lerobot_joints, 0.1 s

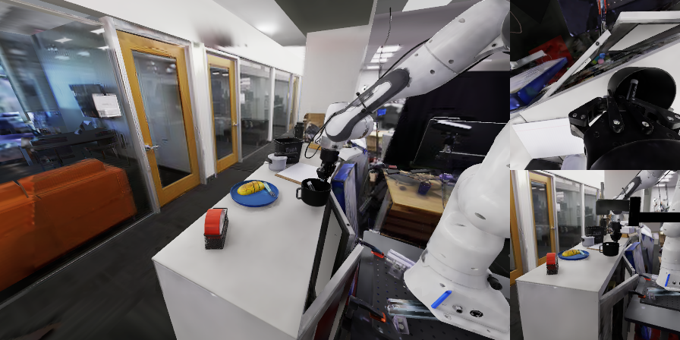R joints -12 -8 -17 -145 1 137 -13, 392 -205 99, 1 6 -100, 30 95 6, 5. Camera 268 583 482, 49 -78 -40, -84 -54 0
{"j1.pos": -12.0, "j2.pos": -7.6, "j3.pos": -17.0, "j4.pos": -145.4, "j5.pos": 0.6, "j6.pos": 136.7, "j7.pos": -13.3, "grip.pos": 5}

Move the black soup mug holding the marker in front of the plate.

{"j1.pos": -12.3, "j2.pos": -3.4, "j3.pos": -17.8, "j4.pos": -141.6, "j5.pos": 1.3, "j6.pos": 137.7, "j7.pos": -15.3, "grip.pos": 0}
